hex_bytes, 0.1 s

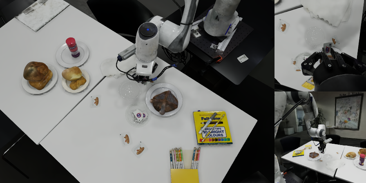R 38 938 547, 0 100 -1, 80 1 60, 33. Camera 1037, 0 89 46, 100 0 0

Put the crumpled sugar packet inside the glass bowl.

6F57027EA8027FD836FEA
